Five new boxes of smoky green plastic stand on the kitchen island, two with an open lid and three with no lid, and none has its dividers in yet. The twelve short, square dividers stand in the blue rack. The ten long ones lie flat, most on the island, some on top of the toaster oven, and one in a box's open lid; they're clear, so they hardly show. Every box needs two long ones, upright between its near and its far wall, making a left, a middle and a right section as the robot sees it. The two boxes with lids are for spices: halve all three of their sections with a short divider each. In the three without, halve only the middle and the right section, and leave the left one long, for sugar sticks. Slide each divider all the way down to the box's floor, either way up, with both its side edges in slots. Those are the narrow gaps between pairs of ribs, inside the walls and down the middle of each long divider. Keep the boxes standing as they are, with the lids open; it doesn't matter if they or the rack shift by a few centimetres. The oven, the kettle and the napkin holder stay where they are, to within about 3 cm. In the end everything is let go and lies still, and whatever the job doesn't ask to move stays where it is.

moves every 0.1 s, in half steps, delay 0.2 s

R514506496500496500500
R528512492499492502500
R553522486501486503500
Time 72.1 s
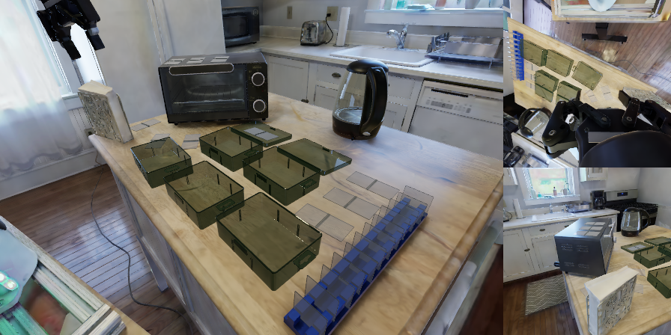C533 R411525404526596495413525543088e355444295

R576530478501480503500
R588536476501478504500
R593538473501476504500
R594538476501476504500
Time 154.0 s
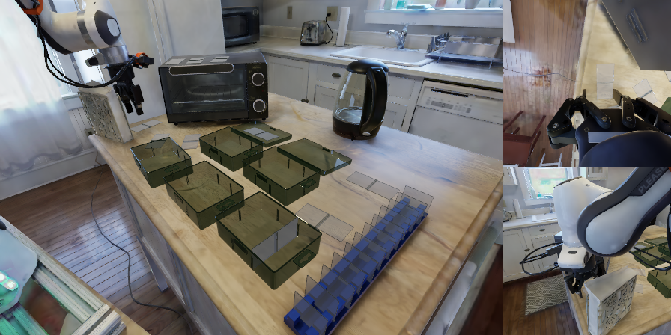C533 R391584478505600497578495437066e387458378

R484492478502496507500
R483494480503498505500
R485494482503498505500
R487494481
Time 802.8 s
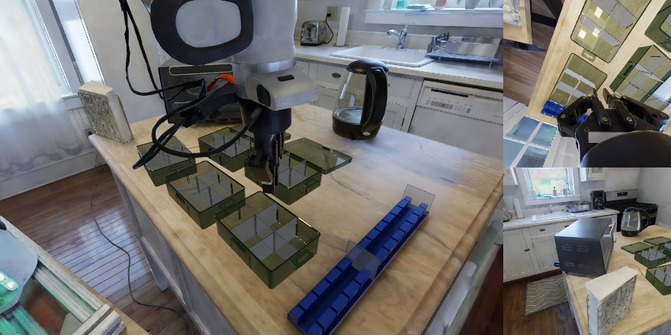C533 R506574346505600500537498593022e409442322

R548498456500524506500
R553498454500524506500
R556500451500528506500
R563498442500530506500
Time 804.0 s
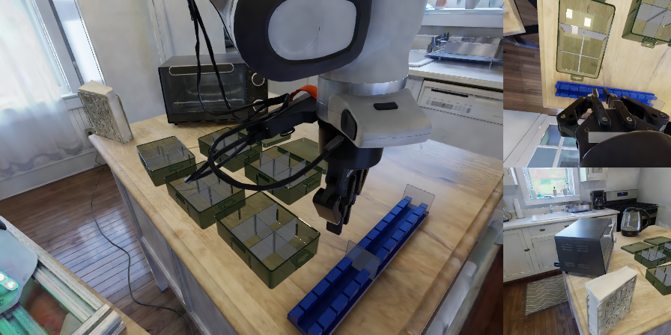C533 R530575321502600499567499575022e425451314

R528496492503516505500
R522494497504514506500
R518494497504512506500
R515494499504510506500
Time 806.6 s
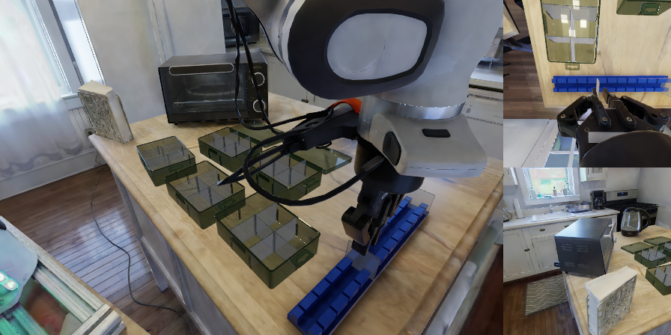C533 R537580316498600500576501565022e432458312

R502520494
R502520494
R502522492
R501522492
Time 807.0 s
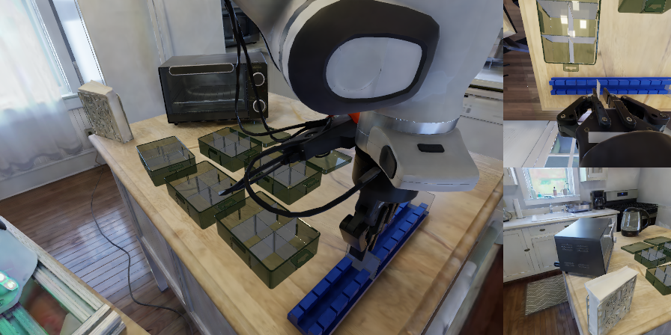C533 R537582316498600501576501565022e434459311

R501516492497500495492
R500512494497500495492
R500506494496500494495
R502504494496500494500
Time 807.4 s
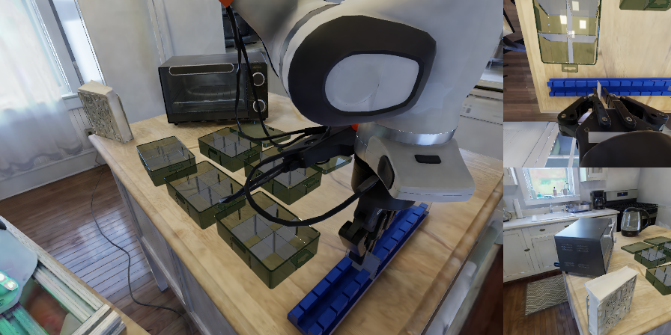C533 R537585316497600501576501565013e434460311

R502502494496498494500
R502502494496498494500
R498504493
R496502494
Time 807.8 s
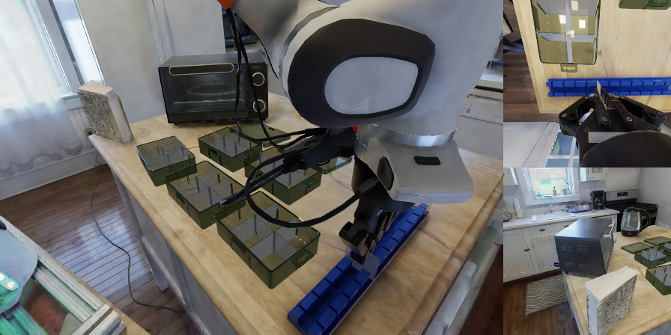C533 R537585316499600501576500565013e434460311

R495500496
R497496497
R497494497500500500486
R497492497500500500486
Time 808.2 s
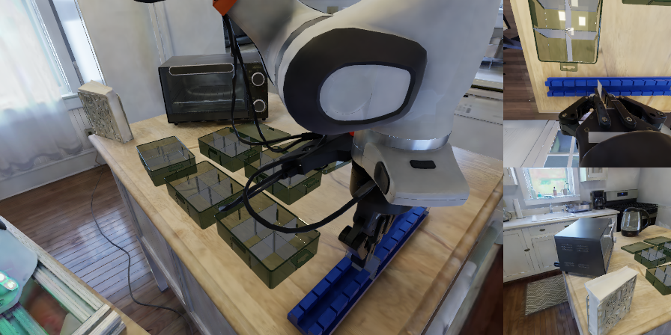C533 R537586316500600500576500565013e434460311

R496492499500500500490
R496494499
R496498501
hold
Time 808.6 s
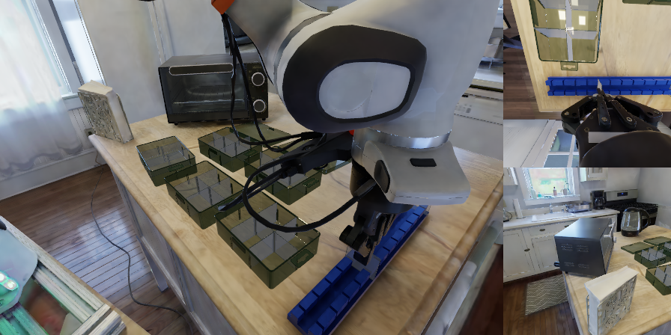C533 R537585315500600499576500565002e434460311

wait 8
R502488501
R500474500
R500440500
R500410500
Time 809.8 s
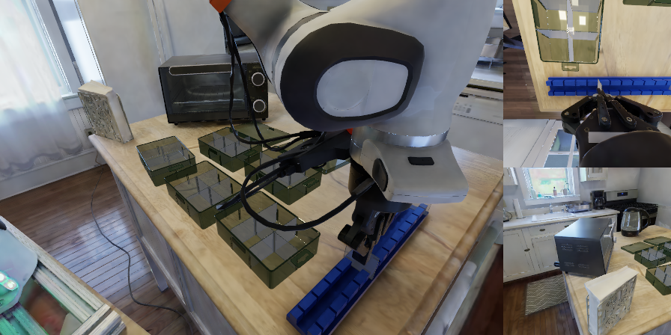C533 R537585315500600499576500565002e433458312

R497384503
R495372509
R478388529
R463410545505500504498
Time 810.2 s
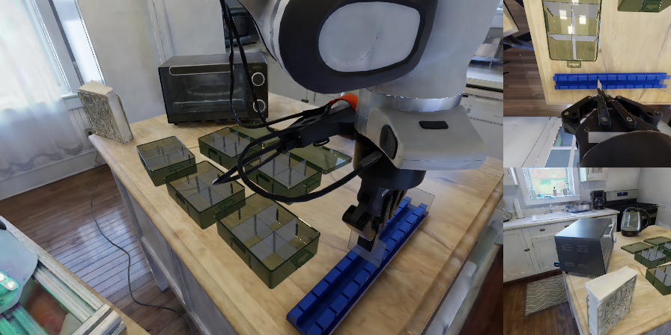C533 R537572314501600498577501564002e428454313

R442448561
R427480569
R419498570503502503498
R439502554
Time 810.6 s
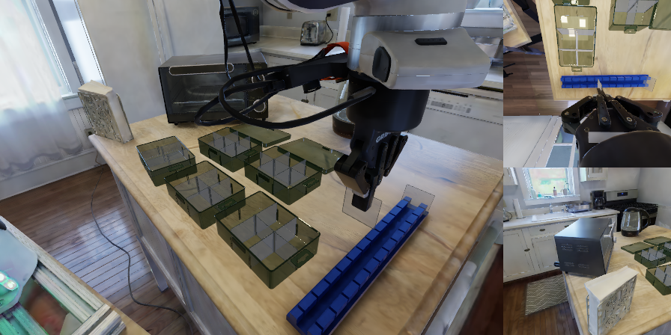C533 R531561321500600499576501565002e421448316

R442500555
R444500558501504496498
R436500568501506496498
R451498556501504496498
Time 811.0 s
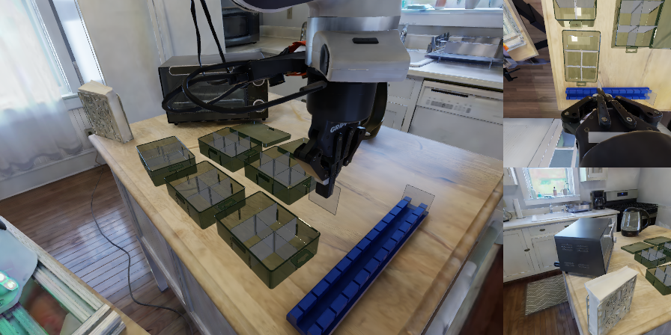C533 R521562328498600499577503564002e414445319

R447498559503504497498
R445498560503504497498
R439500566503506497498
R453498554501504496498
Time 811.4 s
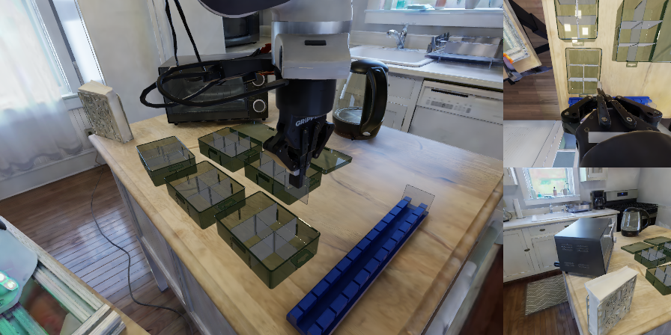C533 R512563336498600498577503563002e408442322

R450496557502504494498
R447496561502504494498
R438498568504504495498
R453496554503504497498
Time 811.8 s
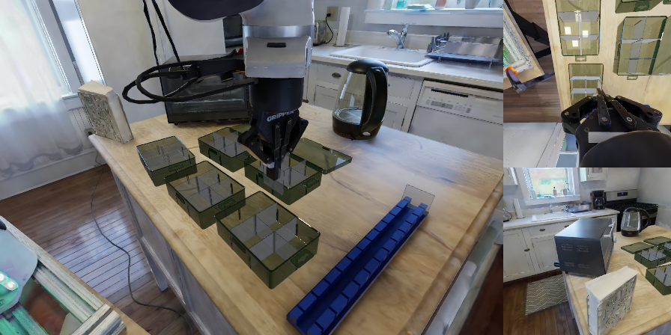C533 R503564344498600498578503562002e402440325

R451494556501504496498
R447494559501504496498
R440496569503504497498
R454496557504504495498
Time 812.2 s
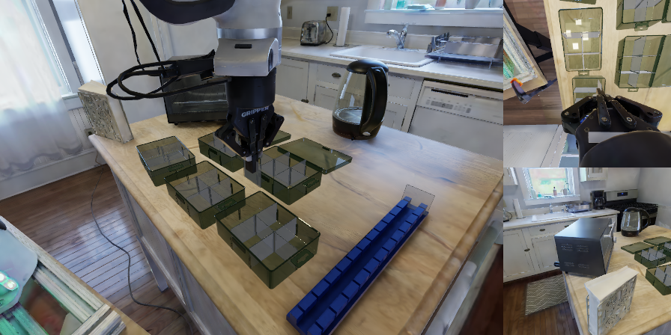C533 R494565351497600498579503561002e396438328

R454496559502504494498
R449496559502504494498
R442498570501504496498
R456494559
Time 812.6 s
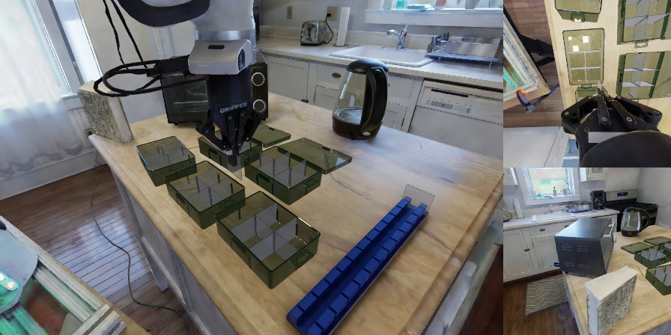C533 R486566359498600498580503560002e390437330

R453494561503504497498
R451494562504504495498
R444496570504504495498
R456496557504504495498e468498500
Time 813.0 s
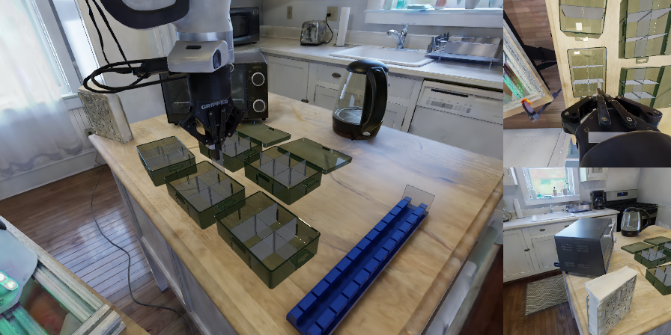C533 R477567367497600498581503559002e385437332

R453496561e468498500
R450496564
R444496570503504497498
R458494558
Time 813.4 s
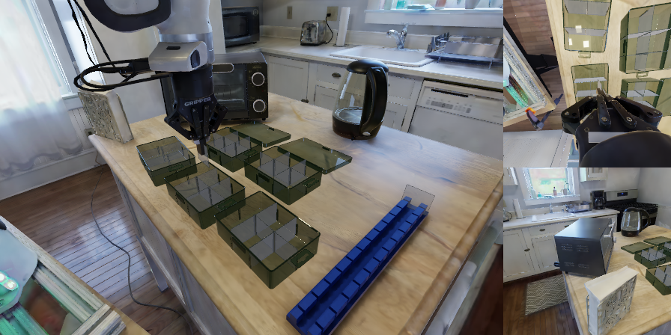C533 R468568375498600498581503558002e380436333

R455494561
R451496566503504497498
R442498576503504497498
R454496563
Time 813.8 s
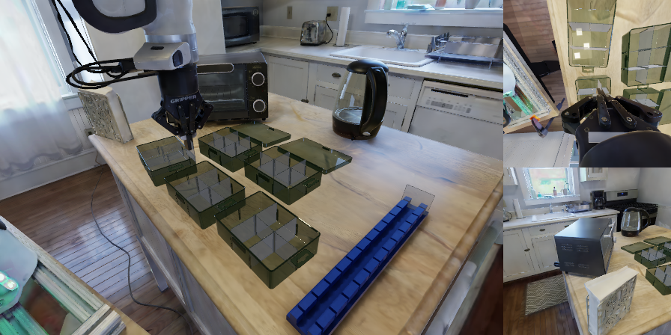C533 R460569382498600497582503557002e376436333

R451498566
R449498566505504497498
R446500571505504497498
R454500565
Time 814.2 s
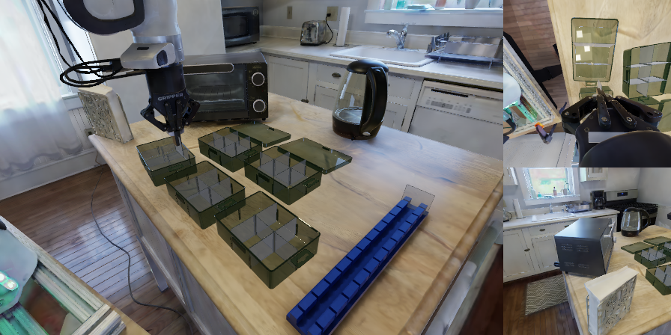C533 R451570389498600497583503556002e373437334

R460500559
R469502551
R475502546504504499498
R478502543
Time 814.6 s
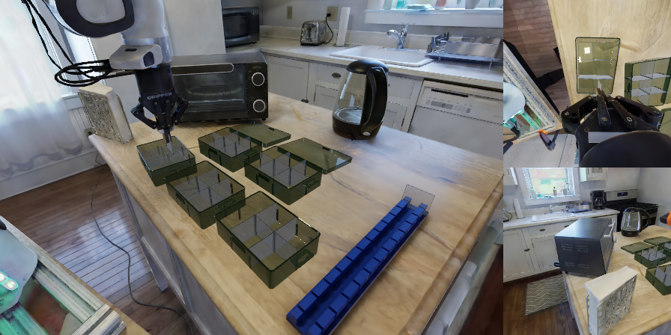C533 R444571395499600497583503556002e371437334

R480500542
R482502543
R484502543
R484502543
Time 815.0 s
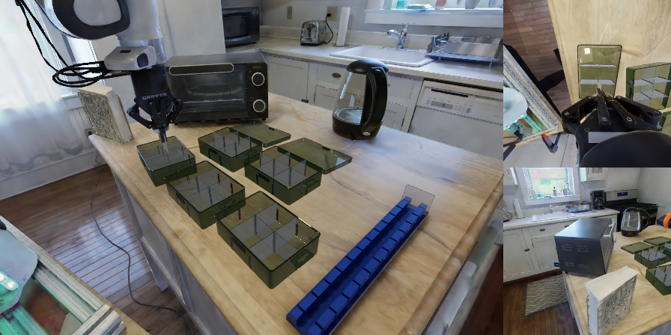C533 R441572398499600496584503554002e370437335

R484502543
R487502540
R490502537
R493502534
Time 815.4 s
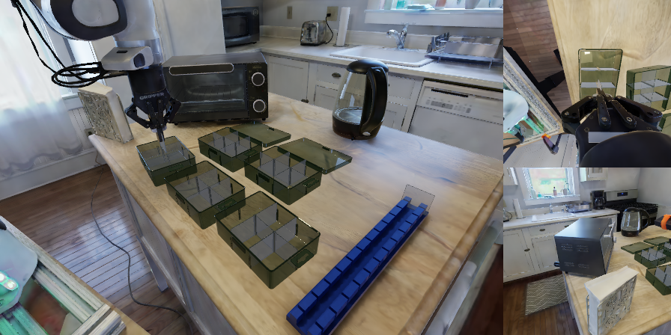C533 R439572399500600496584502554002e370437335

R494502532506500502498
R496500532506500502498
R495500530
R499498523
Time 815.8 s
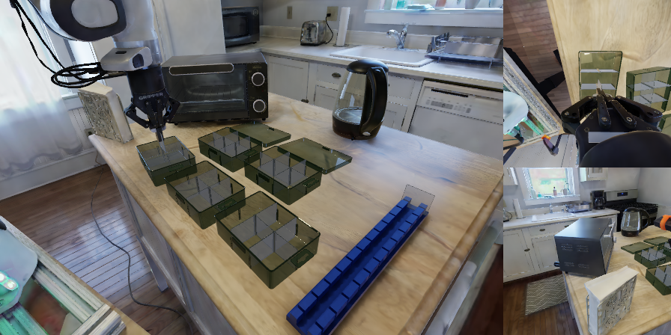C533 R439573400500600497584502554002e370437335

R501496517
R503496509
R503498505
hold
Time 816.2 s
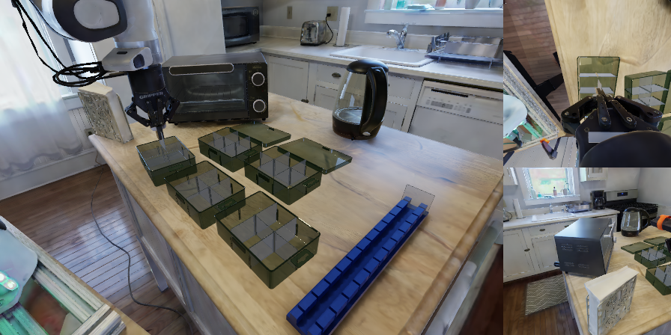C533 R438572403499600499584501554002e371437335

hold
R502500494
R502498494
R502498494
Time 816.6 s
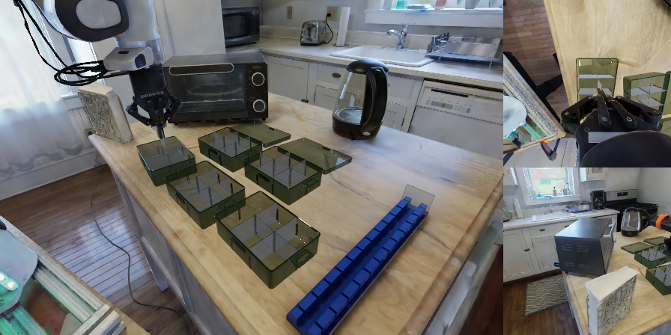C533 R438573404498600499584502554002e372437336

R502498494
R502498494
R502498494
R499498496
R499498496
R499498496
R499498496
R497502495
R497504497500502500498
R497502497
R497502497
R497502497
R497502497
R497502497
R497502497
R497502497
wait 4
R500502500
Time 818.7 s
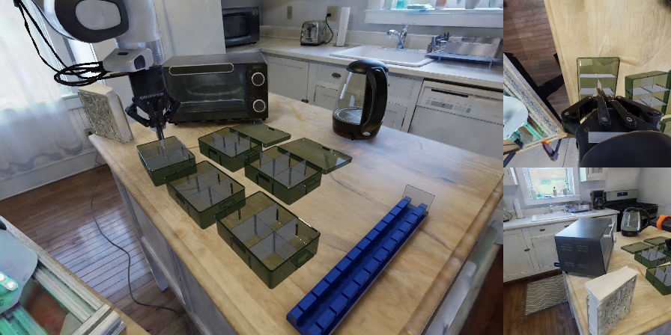C533 R438573403498600499585502553002e372437336

R500504500
R499504502
R501504503
R501504504
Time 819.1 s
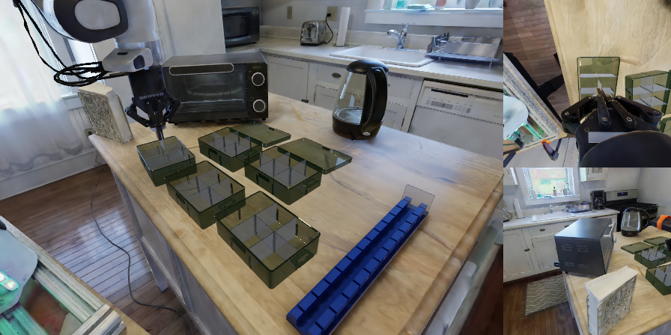C533 R438573403498600499585502553002e372437336

R501502504
R501502504
R501502504
R501502504
R501504504
R501504503
hold
R500504500
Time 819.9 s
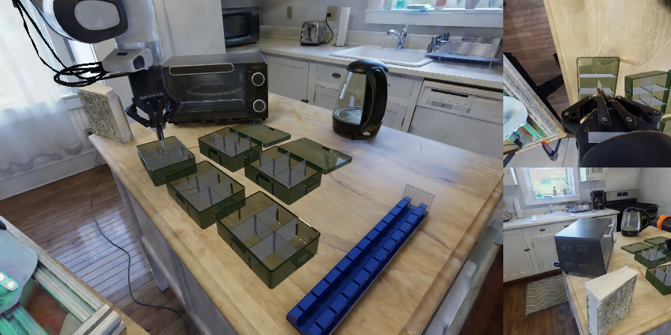C533 R438573403499600499585501553002e372437336

R499506502
R499506502
R499506502
R502504501
hold
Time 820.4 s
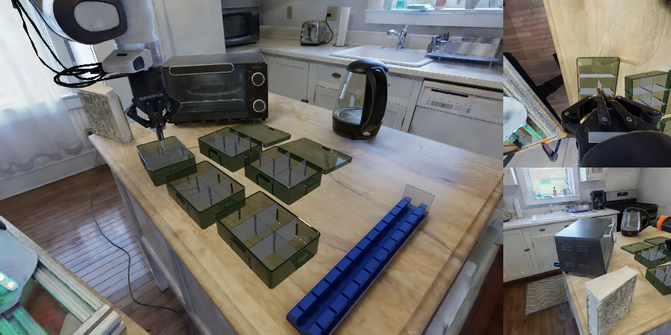C533 R438574403499600499585501553002e372437336

hold
R502504501
R502506501
R502506501
R503506499
R503506499
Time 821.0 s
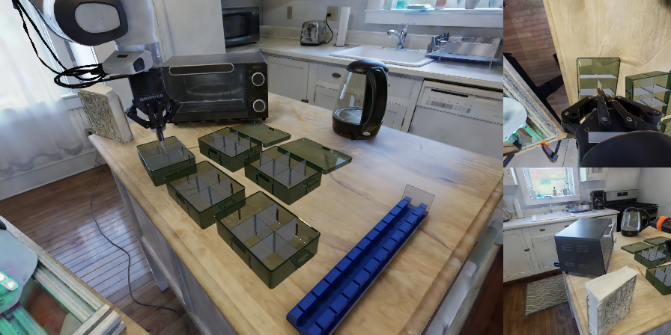C533 R438574403499600499585501553002e373437336

R503506499
R503506497
R503506497
R503506497
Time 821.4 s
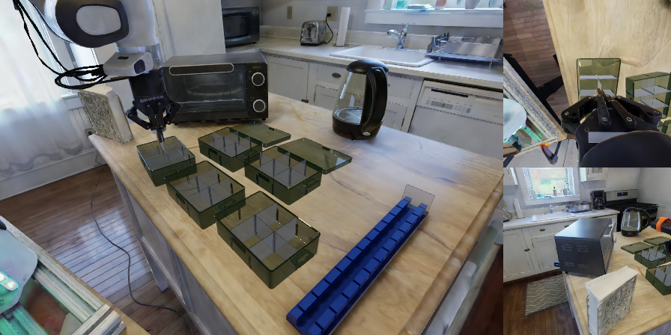C533 R438575404498600500585502553002e374437336

R505506497
R506504496
R506504496
R506502496
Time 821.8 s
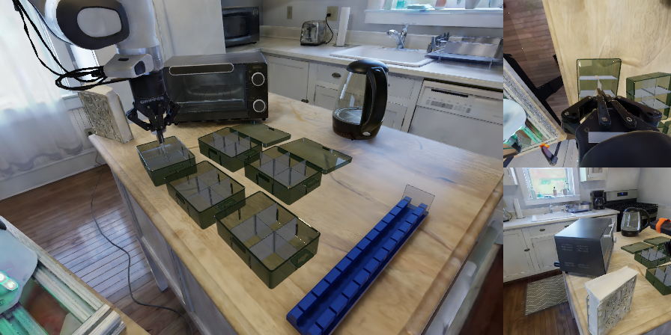C533 R437576404498600500585502553002e374437336

R506502496
R503500497
hold
hold
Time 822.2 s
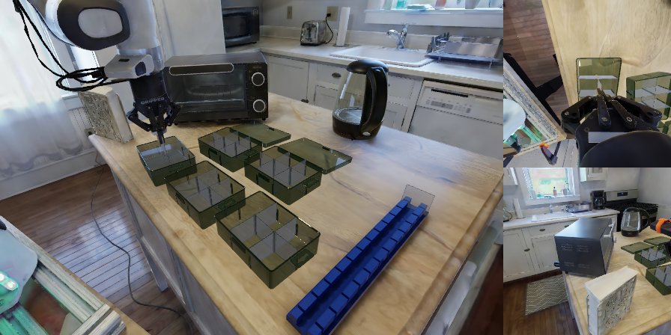C533 R438576403499600499585502553002e375437336

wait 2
R500502500
R500504500498498499498
R500506500
R500508500
R500510500
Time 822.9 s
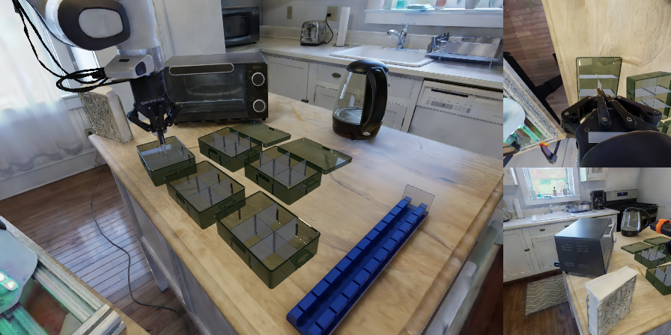C533 R438576403499600498584502554002e375437337

R500510500
R500512500
R500512500
R500512500
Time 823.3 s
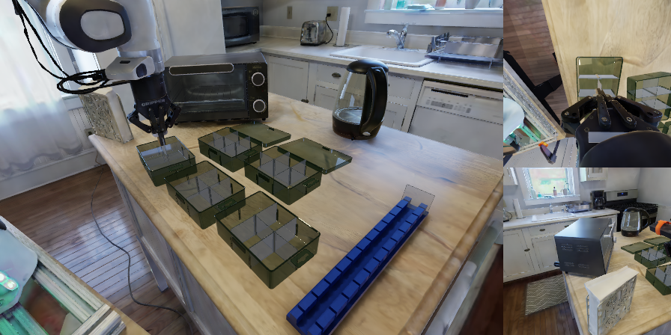C533 R438577403499600498584502554002e376437337

R498512499
R498512499
R498514499
R498514499
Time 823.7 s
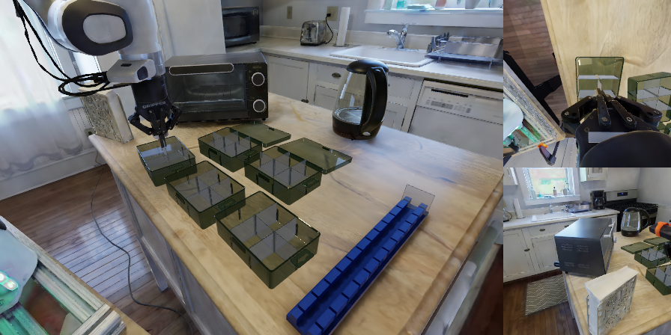C533 R438579403499600498584502554002e378437337

R498514499
R498514499
R498518499
R498520499
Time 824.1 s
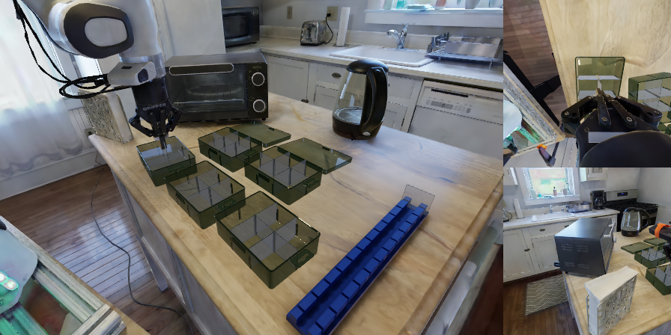C533 R438580403500600498584501554002e380437338

R498518499
R498514499
R498512499
R498508499
